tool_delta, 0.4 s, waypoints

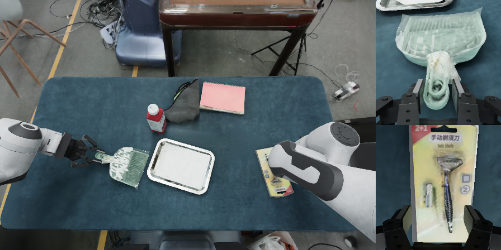R 375 775 165, -1 100 -1, -98 -1 -18, 58. L -367 814 203, 74 66 -12, -25 10 -96, 32. Camera 860, 0 92 39, 100 0 0

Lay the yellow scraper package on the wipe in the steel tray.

R501501559500500500499 L513494479500499499539
